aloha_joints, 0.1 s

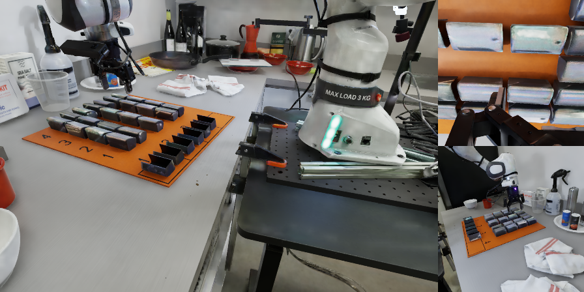R joints 42 55 -50 -102 42 135 68, 643 -61 82, -1 -16 -99, 100 -6 0, 88. Camera 94 594 350, 25 -83 -50, -95 -32 5
[0.733, 0.965, -0.873, -1.785, 0.730, 2.350, 1.184, 0.99]

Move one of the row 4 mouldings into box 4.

[0.724, 1.100, -0.912, -1.593, 0.652, 2.275, 1.332, 1.00]
